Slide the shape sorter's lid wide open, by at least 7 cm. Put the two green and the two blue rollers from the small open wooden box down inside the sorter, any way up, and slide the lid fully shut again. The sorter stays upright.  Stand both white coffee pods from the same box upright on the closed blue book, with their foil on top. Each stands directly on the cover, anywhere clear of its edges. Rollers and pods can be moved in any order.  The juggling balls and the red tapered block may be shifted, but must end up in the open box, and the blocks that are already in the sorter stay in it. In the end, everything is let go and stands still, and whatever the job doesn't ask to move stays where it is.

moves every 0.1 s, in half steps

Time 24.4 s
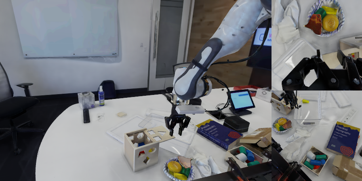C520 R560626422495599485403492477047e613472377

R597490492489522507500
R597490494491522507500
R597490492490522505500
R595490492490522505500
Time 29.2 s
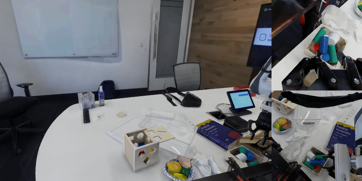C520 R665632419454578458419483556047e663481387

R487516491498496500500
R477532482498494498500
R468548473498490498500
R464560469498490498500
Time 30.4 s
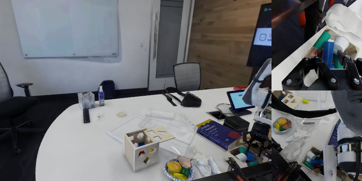C520 R658645412458577452416487552047e661488393

R483516491508500501500
R483516493506500501500
R483516493506500502500
R481518492508500503500
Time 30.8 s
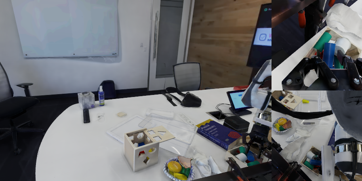C520 R657646410458577452416487552047e661489394

R481518492508502501500
R482516495508502501500
R484510497508502503500
R486508499508502503500
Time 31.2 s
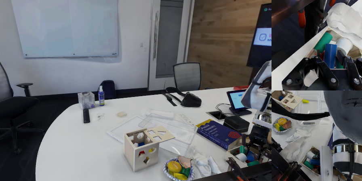C520 R656648409459577451416487552047e661489394

R486506501508502503500
R486506501508502503500
R486506501508502503500
R488504501506502502500
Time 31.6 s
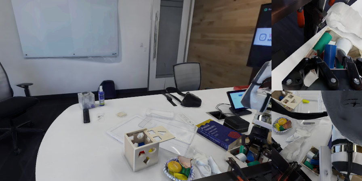C520 R655649409458577453416486552047e661489394

R492502501
hold
hold
R498496500
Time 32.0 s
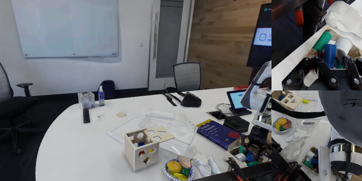C520 R655649410458578454416485552047e661489394

R498496500
R500496498
R500496498
R500496498
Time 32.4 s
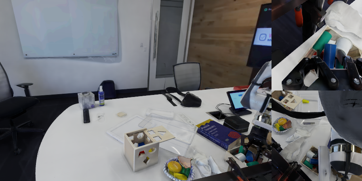C520 R655649410457578454416485552047e661489394

R500496498
R502496498
R502496498
R500496498
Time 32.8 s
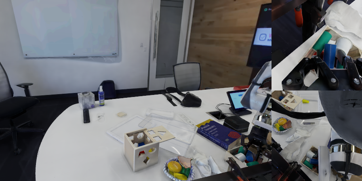C520 R655649410457578454416485553047e662489394

R500496498
R500496498500498500460
R500496500500498500460
R502498500500498500460
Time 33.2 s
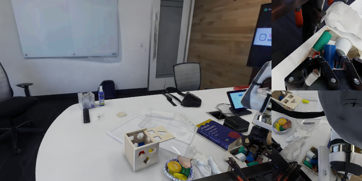C520 R654649410457578454416484553035e661489394

R502498500500500498466
R504500498500500498471
R504500500500500498471
R504500500500500498471
R504500500
R504502500
R504502500
R504502500
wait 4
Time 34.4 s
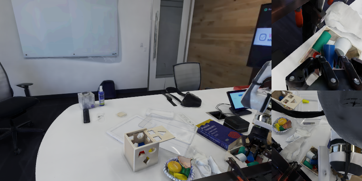C520 R655648410457578455416484553030e661488393

R506482504
R509464509
R515436517
R518414520
R506400521
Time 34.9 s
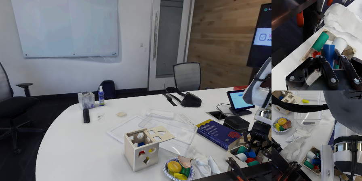C520 R657642412457579456416484552030e660484390

R492396519498498498490
R459412511501496494490
R432430502503496490490
R410450494505496490490
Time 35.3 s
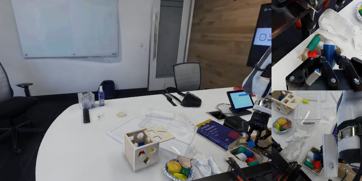C520 R653630416460581457415485551029e655475384

R400464494505496488490
R398474497507498489490
R398480499509500491490
R398482501509502491490
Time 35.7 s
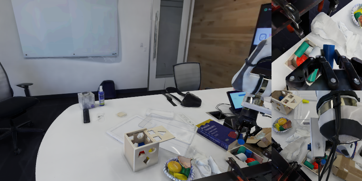C520 R638626415466584458413489548029e647470380

R399484504509502493490
R399486504509502493490
R399486506509502493490
R399486506509502493490
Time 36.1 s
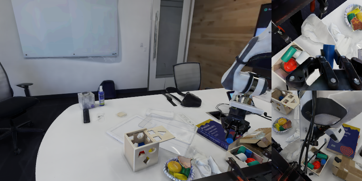C520 R624625416471588462412491546029e641467377

R397486505509502493490
R397486505509502493490
R397486505507502493490
R397486505507502493490
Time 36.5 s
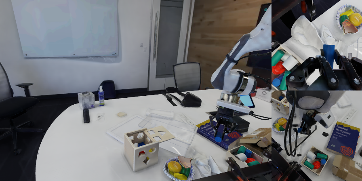C520 R610624416475590465411493545029e635465375

R397488507507502493490
R397488507507502493490
R397488507507502493490
R397488507506502495490
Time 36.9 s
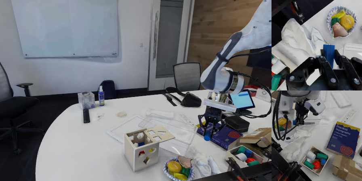C520 R595622417480593469410495544029e629465373

R397488511506502495490
R397488513507500493490
R394490515507500493490
R394490517507500493490
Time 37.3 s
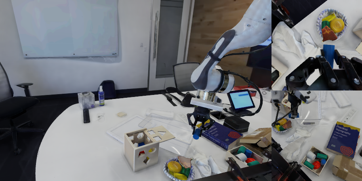C520 R581620417484595473410497544029e623465371

R392494517507500493490
R392496517507500493490
R392502517505500492490
R392508517505498492490
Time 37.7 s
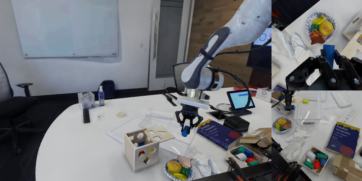C520 R566617417487597477410498543029e617465370

R394512517505498490490
R394516519505500490490
R396518519503500490490
R396518519503500490490
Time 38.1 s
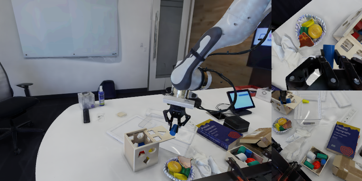C520 R552616418491598482409499542029e611467369

R396520519501500490490
R396520519499500490490
R396522519499500490490
R398524520501500490490
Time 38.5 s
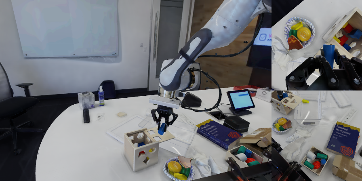C520 R537616419494599484409501541029e603471370

R398526518501500490490
R426526516499500490490
R433526514499500490490
R438524517499500490490
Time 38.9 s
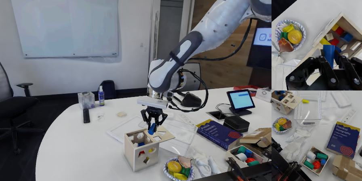C520 R525617419496599486409502541029e597476371

R440522517499500490490
R453522514499500492490
R459522513499500492490
R465522511497500492490
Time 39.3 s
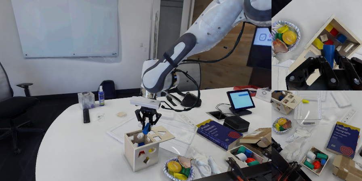C520 R519617420497599487408503540029e593479371

R467522511497502492490
R469520511499502492490
R471520510499500494490
R473520508499500494490
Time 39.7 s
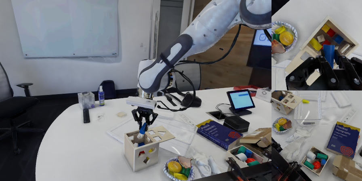C520 R515617421498599488409503540029e591481371

R475520508497500492490
R475520508497500492490
R481520508499500492490
R487520507499502494490
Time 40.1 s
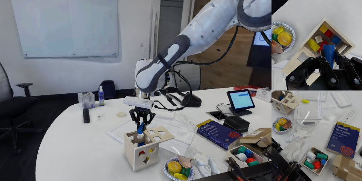C520 R512617421499599488408504540029e590482371

R494520505499502494490
R496520506497502494490
R495520508497500494490
R496520506497500494490
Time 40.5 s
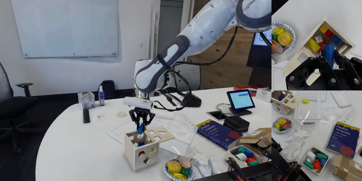C520 R512618421500599488409505540029e589483371

R494518505
R494512505
R496506504
hold
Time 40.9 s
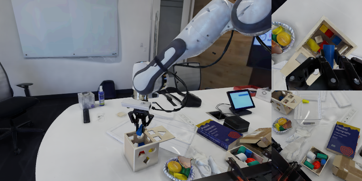C520 R511621422502599487409507540029e588486373

R500496500
R502494498
R502496498
R504496496
R504496496
R504496496
R504496496
R504496496
R504496496
R505524492
R505554488502500500490
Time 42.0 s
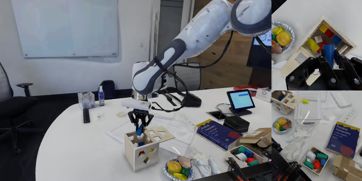C520 R511621422502599486409507540029e587487373

R505580486
R501598488504500502490
R497582494
R494576498506500504490
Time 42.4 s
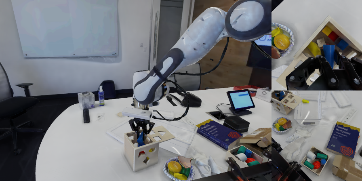C520 R513632419503599486409508540029e585491374

R492566501506500504490
R492560501506500504490
R492552503
R492546503
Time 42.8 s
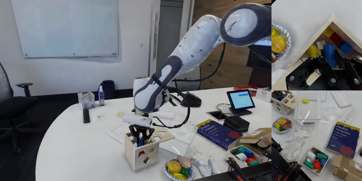C520 R513639418502599488408507540029e583494375

R492542505
R489538507
R489536507
R487534509
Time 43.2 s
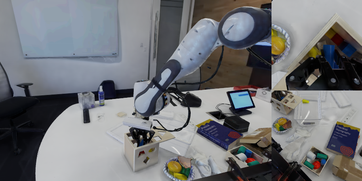C520 R514642417502599488408507540029e582496375

R487534509
R485536509
R485530511
R485526511
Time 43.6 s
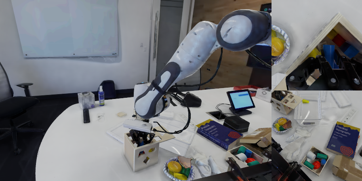C520 R514644416502599488408507540029e581498375

R485520511
R485518513
R485516513
R485516511
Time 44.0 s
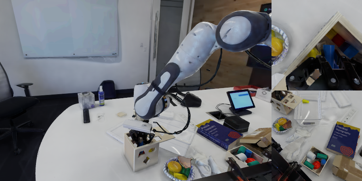C520 R513645417502599488408506540029e581498376

R487516509
R492512505
R494508503
hold
